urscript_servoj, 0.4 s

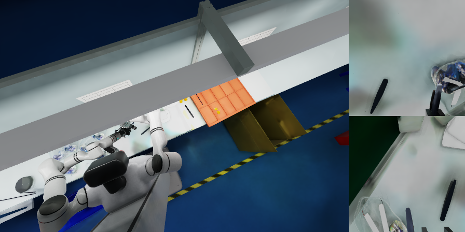R joints 73 104 -116 -79 -116 -105 303, 307 -55 138, -1 0 -100, -82 -57 1, 31. L joints -47 -96 141 110 145 66 -41, 315 -3 92, 34 -40 -85, 76 65 0, 11. Camera 49 -291 1020, 23 -10 -97, -39 -92 0
servoj([1.2668, 1.8070, -2.0276, -1.3810, -2.0208, -1.8280, 5.2870]) # right
rq_move(132) # right
servoj([-0.8184, -1.6744, 2.4637, 1.9247, 2.5339, 1.1432, -0.7069]) # left
rq_move(211) # left

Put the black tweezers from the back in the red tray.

servoj([1.1822, 1.8511, -2.1071, -1.3219, -2.0984, -1.7118, 5.2225]) # right
rq_move(130) # right
servoj([-0.8601, -1.7201, 2.4924, 1.9262, 2.5263, 1.1351, -0.6741]) # left
rq_move(253) # left
